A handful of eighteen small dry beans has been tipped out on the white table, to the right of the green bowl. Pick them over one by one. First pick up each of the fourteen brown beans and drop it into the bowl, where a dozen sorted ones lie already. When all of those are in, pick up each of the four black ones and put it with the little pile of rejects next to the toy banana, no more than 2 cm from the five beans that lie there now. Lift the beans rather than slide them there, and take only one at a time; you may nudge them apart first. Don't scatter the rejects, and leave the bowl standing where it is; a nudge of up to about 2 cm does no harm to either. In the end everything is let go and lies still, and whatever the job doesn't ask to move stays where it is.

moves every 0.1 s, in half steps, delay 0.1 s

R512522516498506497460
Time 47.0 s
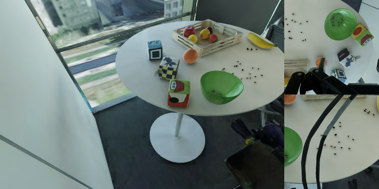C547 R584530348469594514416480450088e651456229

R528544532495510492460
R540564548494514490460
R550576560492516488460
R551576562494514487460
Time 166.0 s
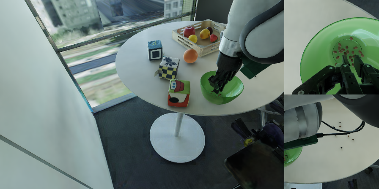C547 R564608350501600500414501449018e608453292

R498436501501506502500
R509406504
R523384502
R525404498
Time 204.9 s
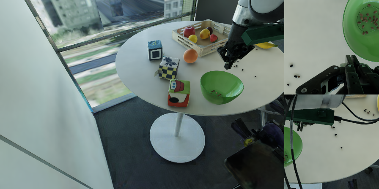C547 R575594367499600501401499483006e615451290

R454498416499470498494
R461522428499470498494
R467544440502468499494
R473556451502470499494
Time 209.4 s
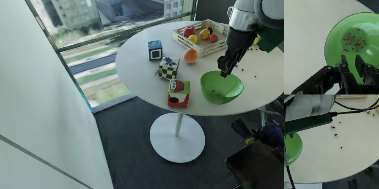C547 R570592356501600500419501441022e617449284

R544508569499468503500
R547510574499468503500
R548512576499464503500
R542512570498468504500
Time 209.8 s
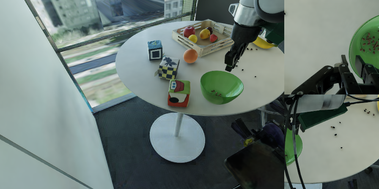C547 R577593366502600501429502430022e617450288

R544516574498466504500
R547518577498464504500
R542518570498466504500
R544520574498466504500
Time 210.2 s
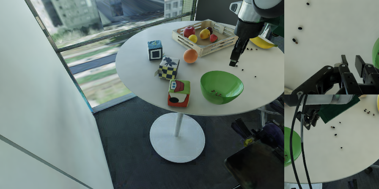C547 R585595375502600501441502419022e617452293

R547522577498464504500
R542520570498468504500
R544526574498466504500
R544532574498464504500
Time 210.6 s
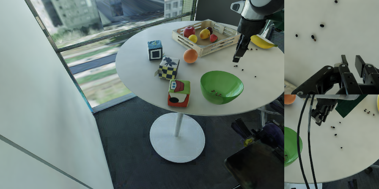C547 R593597385502600501454502411022e616455300

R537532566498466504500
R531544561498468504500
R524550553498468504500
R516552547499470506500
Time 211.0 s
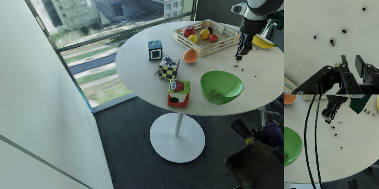C547 R600602393503600501468502405022e616459307

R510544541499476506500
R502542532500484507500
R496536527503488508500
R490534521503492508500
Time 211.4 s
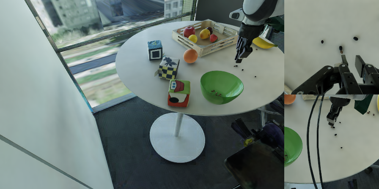C547 R603608396504600498477499403022e616463313

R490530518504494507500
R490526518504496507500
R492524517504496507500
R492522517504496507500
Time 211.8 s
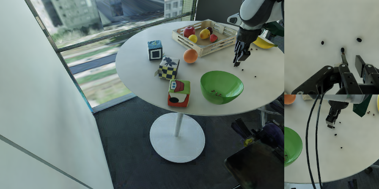C547 R603612396504600498479499402022e615465316

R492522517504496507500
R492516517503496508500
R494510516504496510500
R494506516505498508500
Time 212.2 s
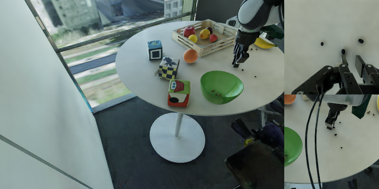C547 R603615397504600498479499402022e615466317

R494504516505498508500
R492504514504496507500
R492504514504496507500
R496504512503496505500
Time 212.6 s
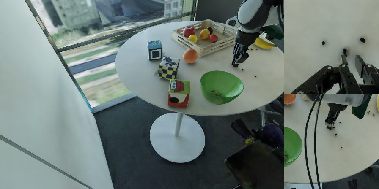C547 R603615397502600499479499402022e615467318

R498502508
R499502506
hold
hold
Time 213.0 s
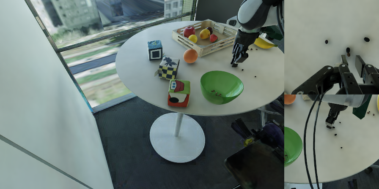C547 R602615399500600500480500402022e616467318

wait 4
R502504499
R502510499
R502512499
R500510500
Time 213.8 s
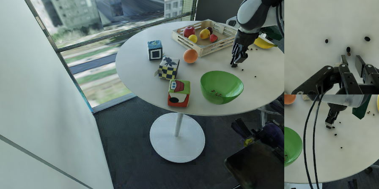C547 R602616399500600500481500402022e615468319

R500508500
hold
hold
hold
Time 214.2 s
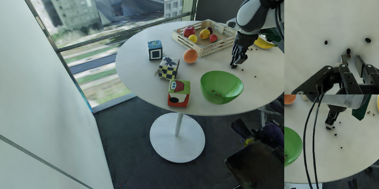C547 R602617399500600500481500402022e615468319

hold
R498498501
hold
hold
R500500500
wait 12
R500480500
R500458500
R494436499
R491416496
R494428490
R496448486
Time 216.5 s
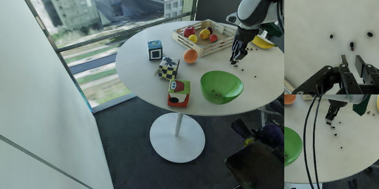C547 R601611401499600502481502402022e616466317

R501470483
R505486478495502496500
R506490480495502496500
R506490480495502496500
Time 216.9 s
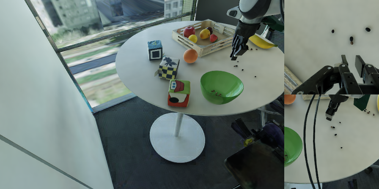C547 R600607401499600502481502402022e616464315

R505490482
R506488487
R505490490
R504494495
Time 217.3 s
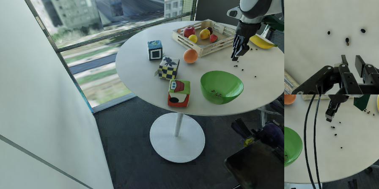C547 R600607399500600500481500402022e616463314

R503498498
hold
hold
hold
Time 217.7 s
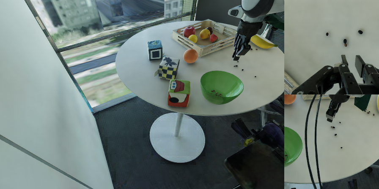C547 R601606399501600500480500402022e616463313

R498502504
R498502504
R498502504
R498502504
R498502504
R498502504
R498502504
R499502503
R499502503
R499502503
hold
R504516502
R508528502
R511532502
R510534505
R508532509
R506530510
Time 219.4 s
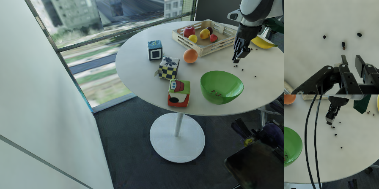C547 R602609397501600499480499402022e616464314

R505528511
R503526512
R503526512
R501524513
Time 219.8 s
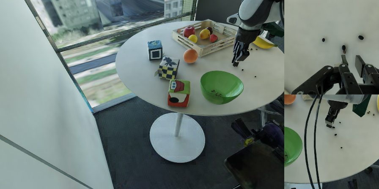C547 R602613397502600499480499402022e615466316

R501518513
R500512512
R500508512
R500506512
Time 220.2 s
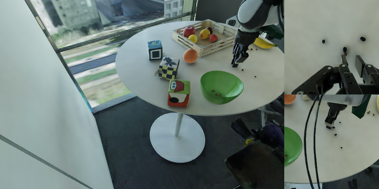C547 R602615397502600499480499402022e615467317

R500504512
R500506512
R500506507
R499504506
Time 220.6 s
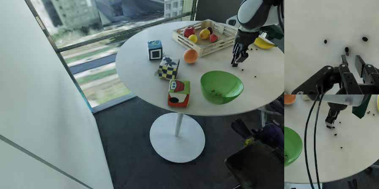C547 R603615398502600500480500402022e615467318

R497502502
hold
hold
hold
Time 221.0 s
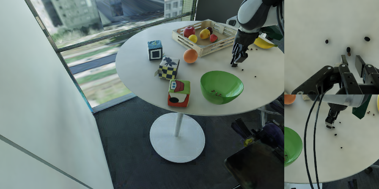C547 R602615399501600500480500402022e616467318

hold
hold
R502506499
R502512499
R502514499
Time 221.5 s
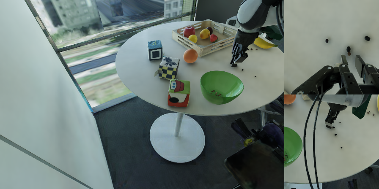C547 R602616399500600500480500402022e616467318

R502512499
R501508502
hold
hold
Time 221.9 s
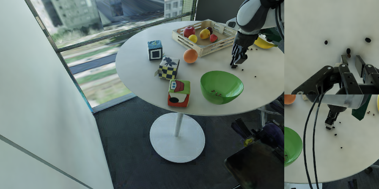C547 R602617399501600500480500402022e615468319

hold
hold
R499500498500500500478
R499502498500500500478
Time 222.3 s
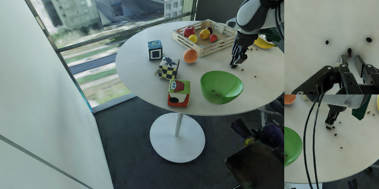C547 R602617399500600500480500402021e615468319

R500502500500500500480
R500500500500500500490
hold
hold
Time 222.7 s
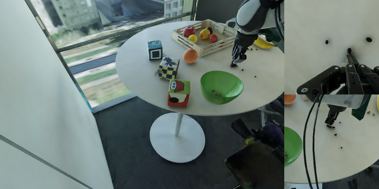C547 R602617399500600500480500402004e615468319

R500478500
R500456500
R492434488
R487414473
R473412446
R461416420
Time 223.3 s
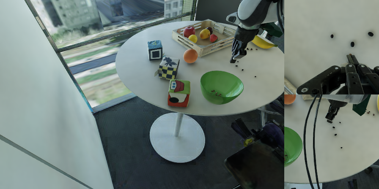C547 R601611401499600502481502402004e616466316

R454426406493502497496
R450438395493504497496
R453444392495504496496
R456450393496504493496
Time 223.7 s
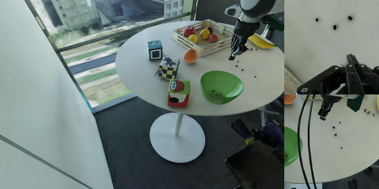C547 R592603393498600502482501402004e616459308

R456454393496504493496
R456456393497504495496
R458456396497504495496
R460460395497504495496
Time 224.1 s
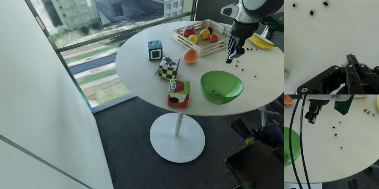C547 R583598381498600501482501402004e615455300

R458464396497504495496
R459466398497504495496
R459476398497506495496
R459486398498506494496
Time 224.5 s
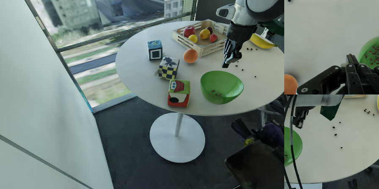C547 R574595370497600501482501402004e616451292

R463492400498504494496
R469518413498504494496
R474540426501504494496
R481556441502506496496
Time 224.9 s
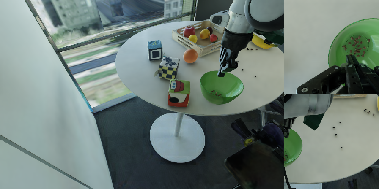C547 R566596357498600499482499402004e615450289

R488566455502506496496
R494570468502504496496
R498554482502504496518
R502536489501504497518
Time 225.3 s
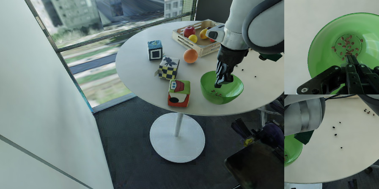C547 R563605351499600500482499402004e611452291

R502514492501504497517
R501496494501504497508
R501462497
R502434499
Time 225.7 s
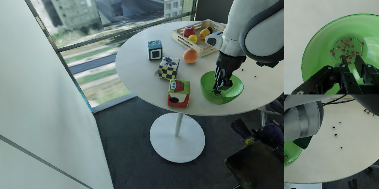C547 R563608351499600499482499402022e609454294

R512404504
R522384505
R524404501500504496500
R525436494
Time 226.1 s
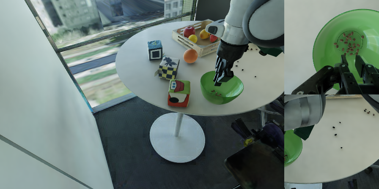C547 R562598354498600501481500402022e613451289

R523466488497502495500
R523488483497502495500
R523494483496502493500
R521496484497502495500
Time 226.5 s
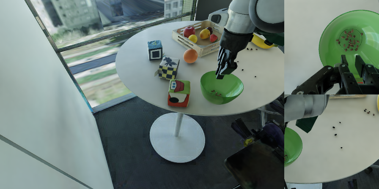C547 R563593354498600501481501402022e616449284

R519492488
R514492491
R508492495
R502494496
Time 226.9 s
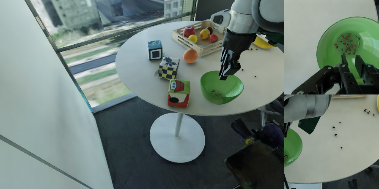C547 R565593353500600500480500402022e617448284

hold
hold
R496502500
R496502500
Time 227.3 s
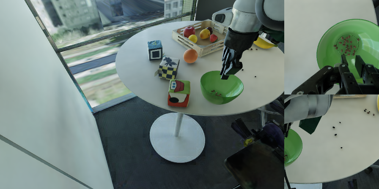C547 R566592353500600500480500402022e618448282

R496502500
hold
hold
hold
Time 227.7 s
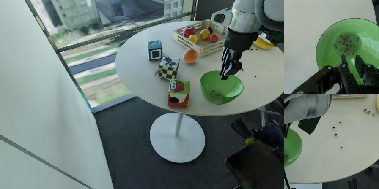C547 R566592352500600500480500402022e618448282

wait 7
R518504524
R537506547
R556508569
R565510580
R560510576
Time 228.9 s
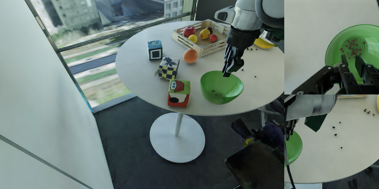C547 R570592358500600500478500403022e618449284

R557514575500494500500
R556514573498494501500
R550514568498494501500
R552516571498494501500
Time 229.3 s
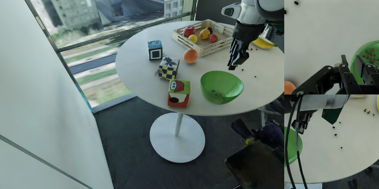C547 R580593368501600501478501403022e618450289

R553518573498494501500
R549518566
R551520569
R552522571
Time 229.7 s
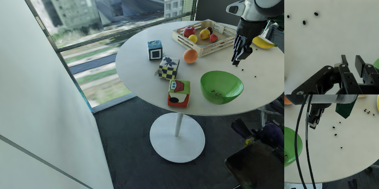C547 R588595378502600501478502402022e618452295

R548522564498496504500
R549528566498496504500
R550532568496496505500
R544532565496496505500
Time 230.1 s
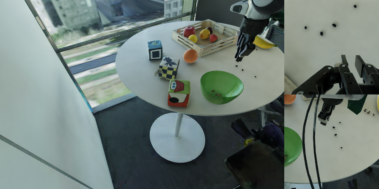C547 R596598387502600501479502402022e618455302

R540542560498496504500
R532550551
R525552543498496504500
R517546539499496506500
